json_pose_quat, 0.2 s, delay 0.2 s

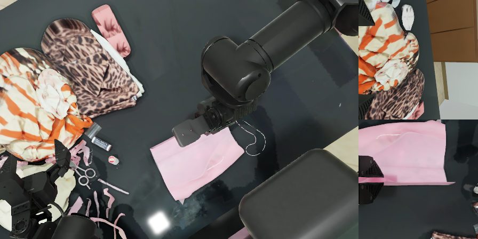R 301 -42 116, 10 13 -99, 99 -10 9, 9. L 487 347 179, 80 -21 -56, -25 -97 0, 108. Camera 185 114 1066, 17 -11 -98, -56 -83 0
{"right": {"position": [0.301, -0.042, 0.116], "rotation": [0.014, -0.738, -0.669, -0.080], "gripper": 0.009}, "left": {"position": [0.487, 0.347, 0.179], "rotation": [0.061, 0.875, -0.110, 0.467], "gripper": 0.108}}

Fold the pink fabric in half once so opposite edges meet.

{"right": {"position": [0.242, -0.038, 0.112], "rotation": [-0.016, -0.717, -0.689, -0.105], "gripper": 0.000}}
